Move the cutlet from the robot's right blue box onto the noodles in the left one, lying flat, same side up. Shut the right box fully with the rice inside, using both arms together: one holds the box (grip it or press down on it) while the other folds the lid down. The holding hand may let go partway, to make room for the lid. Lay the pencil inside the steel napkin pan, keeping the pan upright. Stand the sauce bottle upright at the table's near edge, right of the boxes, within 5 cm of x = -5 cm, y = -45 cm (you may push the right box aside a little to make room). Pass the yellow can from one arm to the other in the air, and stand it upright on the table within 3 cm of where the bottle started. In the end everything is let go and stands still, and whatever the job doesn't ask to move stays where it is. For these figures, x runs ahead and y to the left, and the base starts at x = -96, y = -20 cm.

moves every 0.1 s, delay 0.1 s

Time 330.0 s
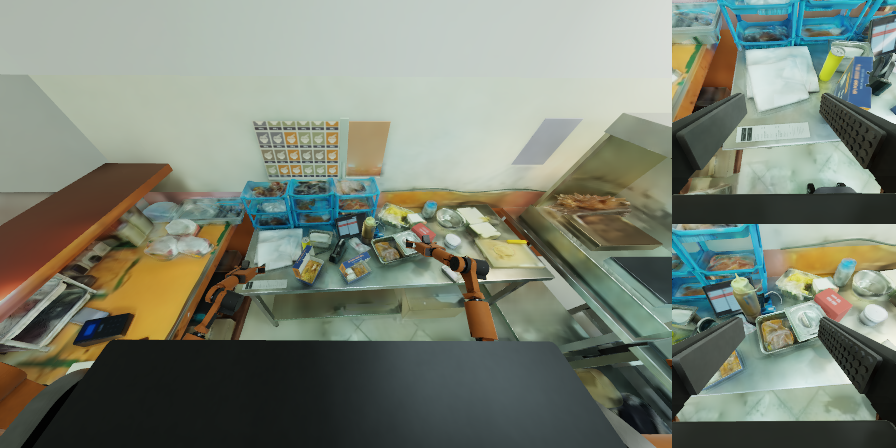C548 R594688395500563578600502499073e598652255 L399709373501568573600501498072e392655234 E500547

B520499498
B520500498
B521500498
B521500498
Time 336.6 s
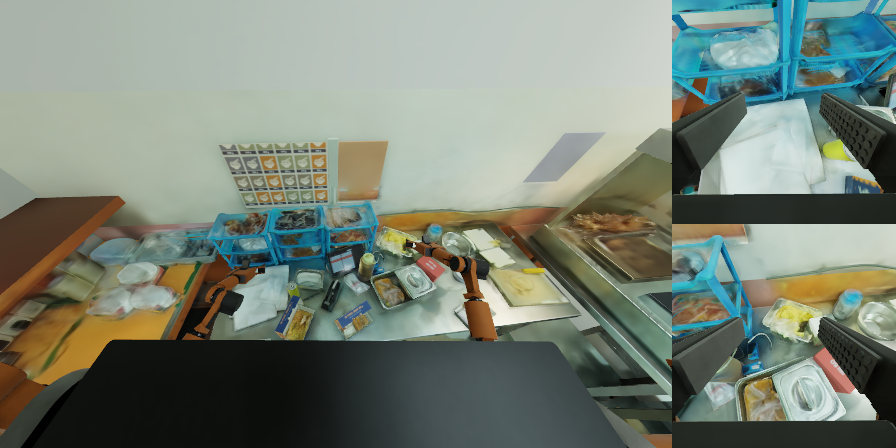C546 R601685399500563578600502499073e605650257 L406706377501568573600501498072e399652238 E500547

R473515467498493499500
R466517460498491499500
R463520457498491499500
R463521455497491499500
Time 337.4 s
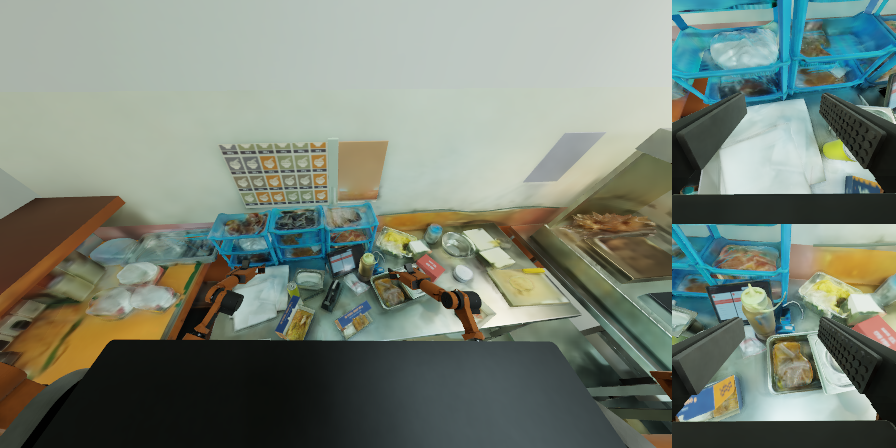C546 R573699366483568572597500523073e605652232 L406706377501568573600501498072e399652238 E500547

R463519456497490499500
R462518456498490499500
R462519456498491499500
R464519456497491499500
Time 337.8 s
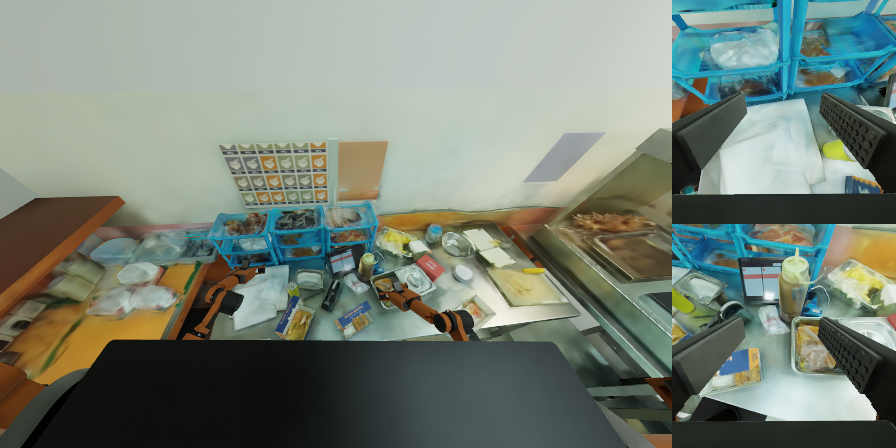C546 R557707348474570566593500537073e605651220 L406706377501568573600501498072e399652238 E500547

R467517460498492500500
R471515465498493500500
R477511473498494499500
R482509479499495499500
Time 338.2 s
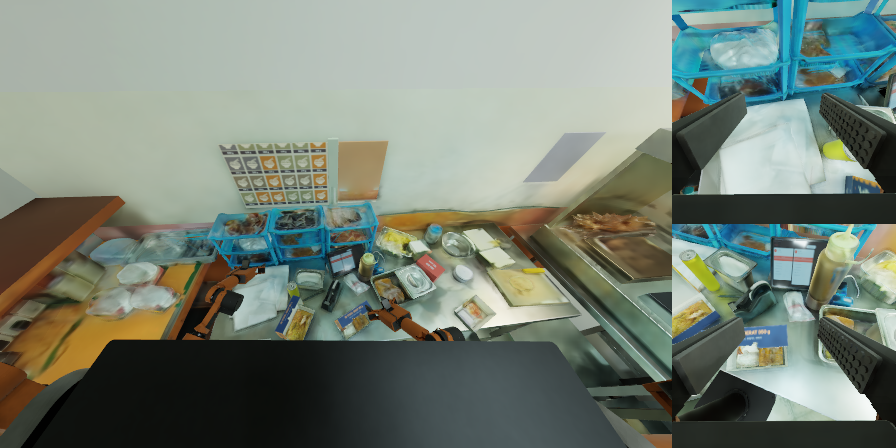C546 R544713332467572561588500547073e604649212 L406706377501568573600501498072e399652238 E500547

R487507485500497500500
R490505488499498500500
R495502494
R498500499
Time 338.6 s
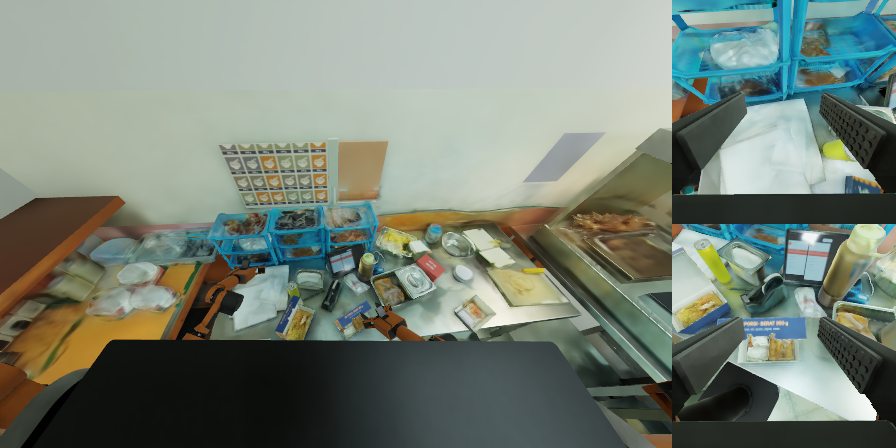C546 R539716327465573559586500551073e603648209 L406706377501568573600501498072e399652238 E500547

hold
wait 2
R500507500e502507500 L500507500e500507500
R500514500e502514500 L500514500e500514500
R500519500e501518500 L500518500e500518500
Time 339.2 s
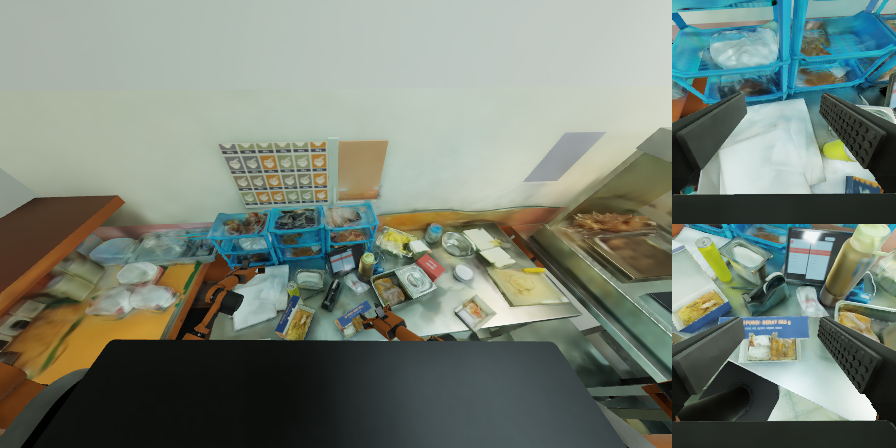C546 R538716326465573559586500551073e603649209 L406707377501568573600501498072e399653238 E500547

R500519500e501518499 L500518500e500518500
R500518500e501518499 L500518500e500518500
R500518500e500518499 L500519500e500518500
R500518500e500518499 L500518500e500518500
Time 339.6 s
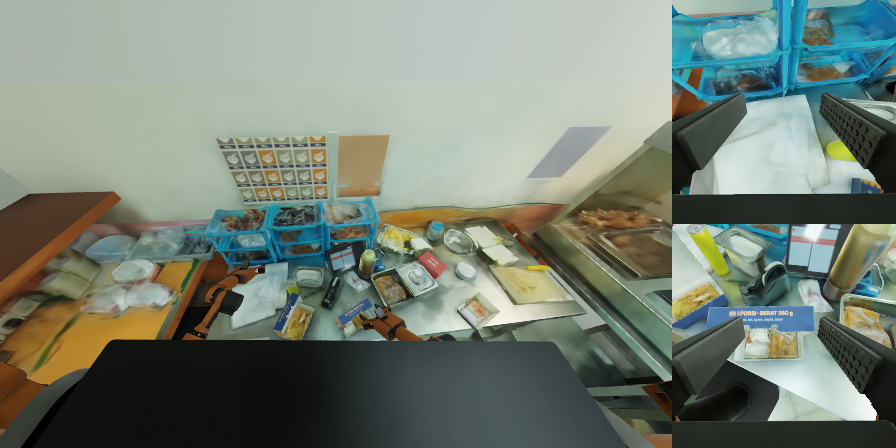C547 R538717322465573558585500552073e604650206 L406707372501568573600501499072e399654234 E500547

R500518500e501518499 L500518500e500518500
R500518500e501518499 L500518500e500518500
R500518500e500518499 L500518500e500518500
R500518500e500518499 L500518500e500518500
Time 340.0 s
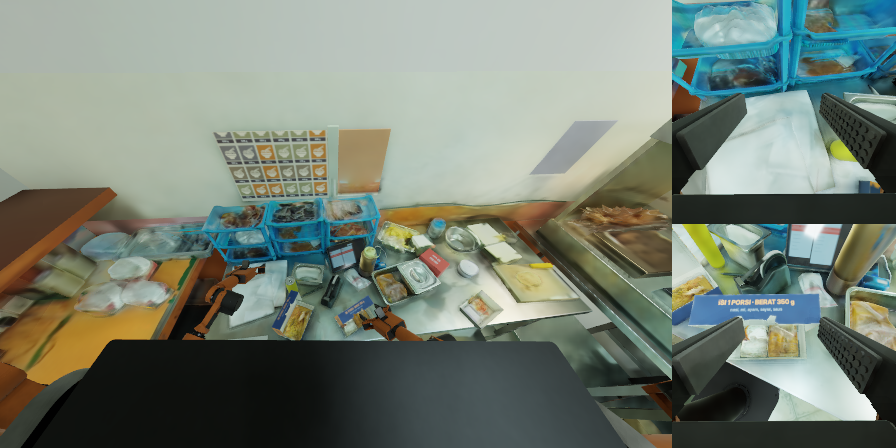C546 R537710323464573558585500552073e603643207 L405700373500568573600501499072e399646234 E500547

R500518500e501518499 L500518500e500518500
R500518500e501518499 L500518500e500518500
R500518500e500518499 L500518500e500518500
R500518500e500518499 L500518500e500518500
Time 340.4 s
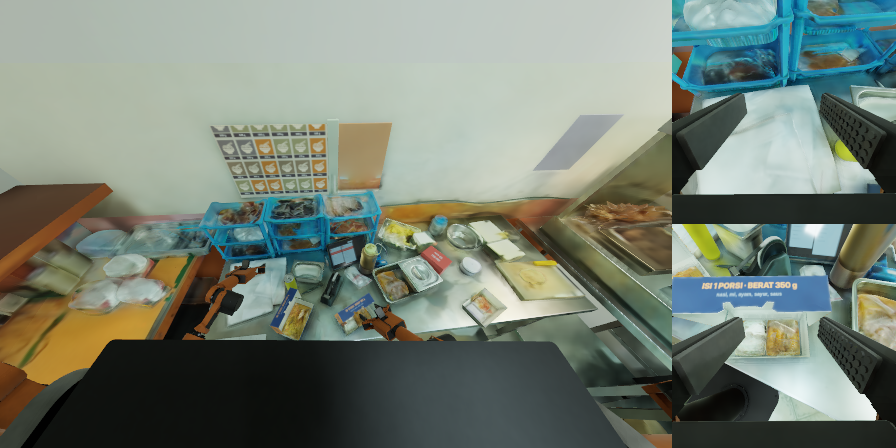C547 R534716323465573558586500551073e600648206 L403706373501568573600501498072e395652235 E500547

R500518500e501518499 L500518500e500518500
R500512500e501512499 L500512500e500512500
R500506500e500506499 L500506500e500506500
R500503500e500503499 L500503500e500504500
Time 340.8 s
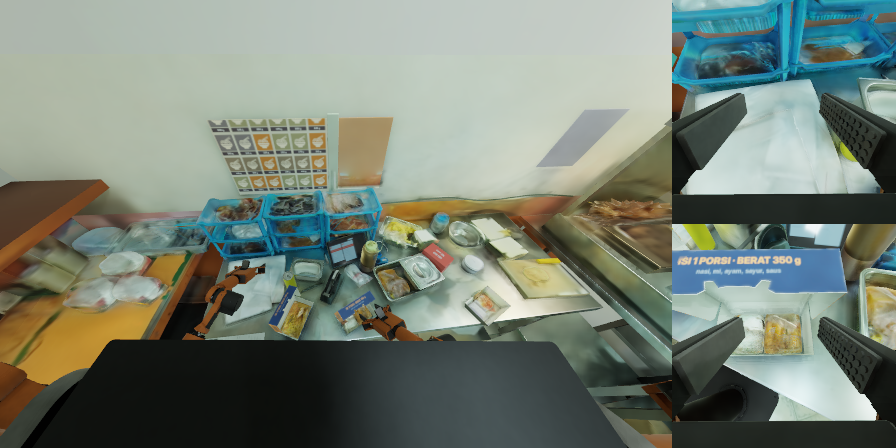C547 R539718318465573558586500551073e604650200 L407708369501568573600501498072e399654230 E500547

R500503500e501504499 L500503500e500505500
R500503500e501505499 L500503500e500506500
R500504500e500504499 L500503500e500505500
R500503500e500503499 L500502500e500504500
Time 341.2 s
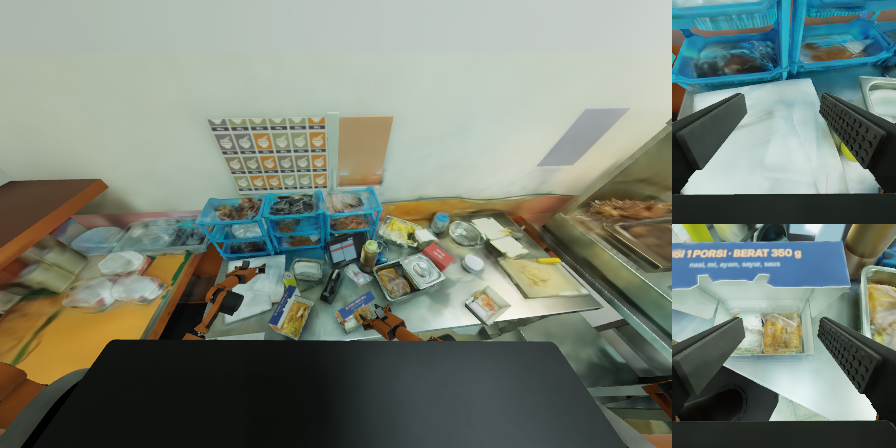C547 R536717324466573559586500550073e600648206 L405706376502568573600501497072e396652238 E500547

R500502500e500504499 L500503500e499505500
R500503500e501505499 L501503500e500506500
R500503500e501504499 L500504500e500505500
R500502500e500503499 L500503500e500504500
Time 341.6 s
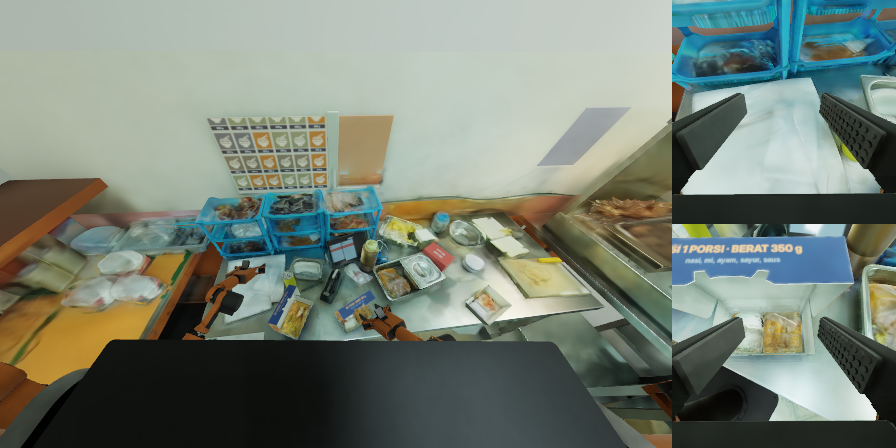C547 R536716324466573559586500550073e600648206 L405706376502568573600501497072e396652238 E500547

R500503500e500504499 L500503500e500505500
R500503500e500505499 L500503500e499506500
R500504500e501504499 L500503500e499505500
R500503500e501503500 L500503500e500504500
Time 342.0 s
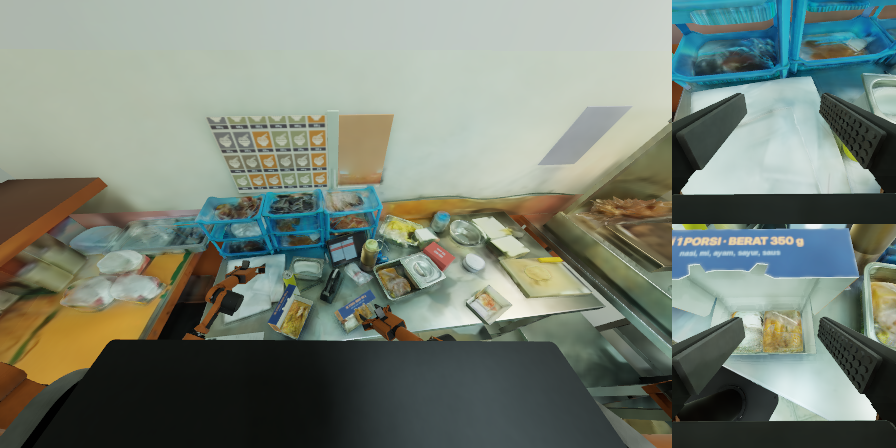C547 R536716324466573559586500550073e600648206 L405706376502568573600501497072e396652238 E500547

R500503500e500504499 L500503500e500505500
R500502500e500505499 L500503500e500506500
R500503500e500504499 L500503500e500504500
Re500502500 Le500502500
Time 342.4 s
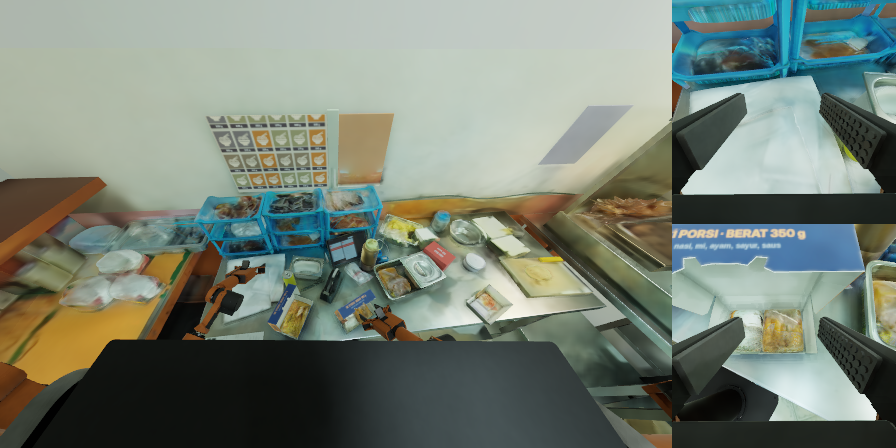C547 R533716323465573558585500552073e599647207 L401705373501568573600501499072e394651235 E500547

Re500502499 Le500502500
Re501502499 Le500502500
Re501502499 Le500502500
Re500502499 Le500502500
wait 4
R498513504500499500500
R496525508
R495527510501499500500
R494525510
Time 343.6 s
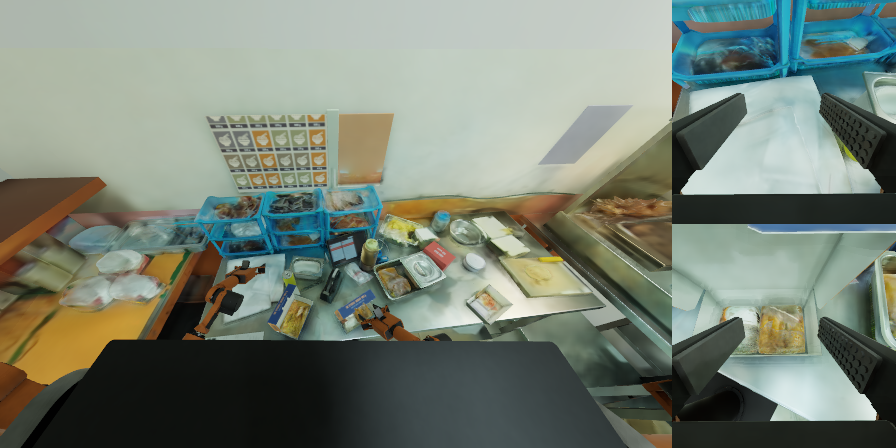C547 R532722325464573558585500552073e599648210 L401705373501568573600501499072e394651235 E500547

R494522510
R494519509
R495516507
R496514507
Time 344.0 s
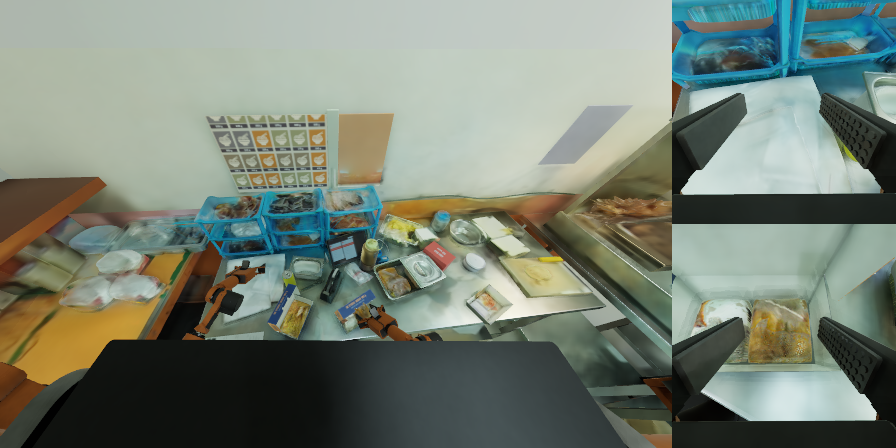C547 R530731329464573558585500553073e598650216 L401705373501568573600501499072e394651235 E500547

R496512506
R497511505
R497509504
R498508504
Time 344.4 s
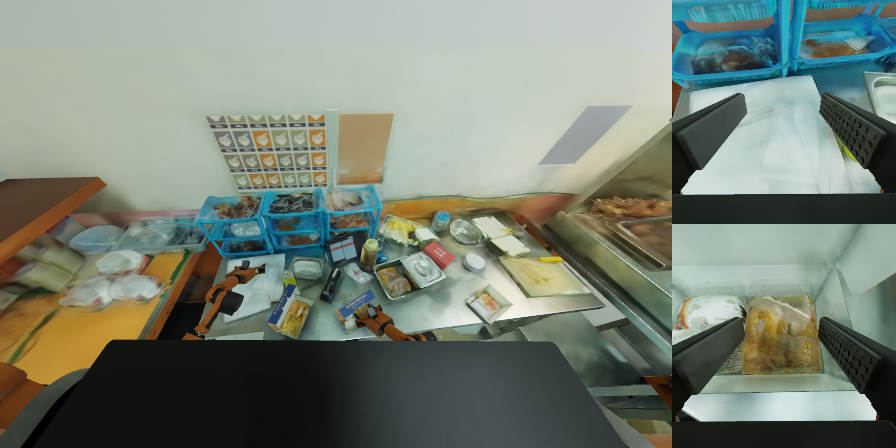C547 R528736331464573558585500553073e597651220 L401705373501568573600501499072e394651235 E500547

R499505502
hold
hold
hold
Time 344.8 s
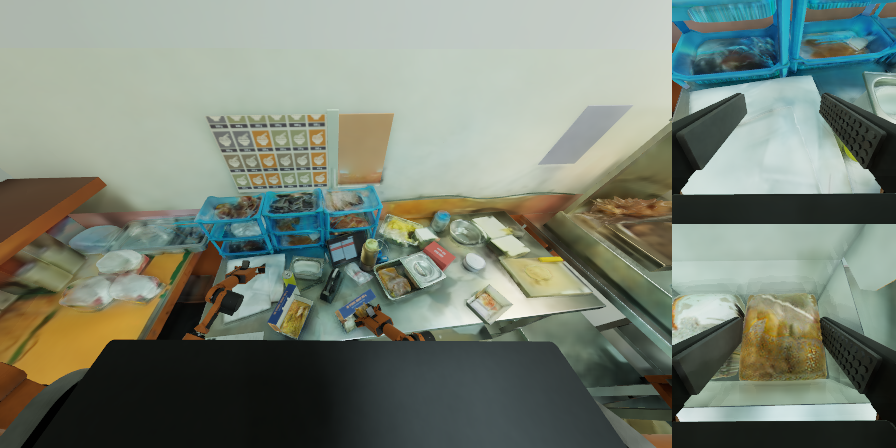C547 R528737332464573558585500553073e596651221 L401705373501568573600501499072e394651235 E500547

R500500500500500500460
R500500500500500500460
R500501500500500500460
R500501500500500500460
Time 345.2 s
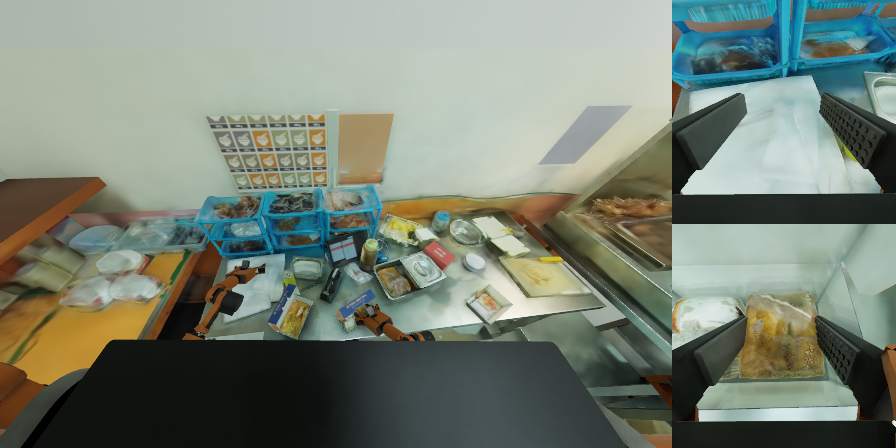C547 R527737332464572559585500553063e596651221 L401705373501568573600501499072e394651235 E500547

R500501500500500500460
R500501500500500500460
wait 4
R500488499
R501476499
